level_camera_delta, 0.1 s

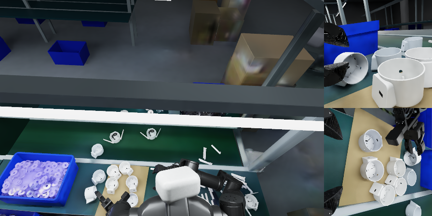R -41 1217 341, -66 75 -5, -5 2 100, 92. L -422 1284 272, -75 34 56, 19 93 -31, 31. Camera 1383, 2 77 63, 100 -2 0

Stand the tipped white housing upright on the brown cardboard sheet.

R500500500500500500500 L486506510500500501501
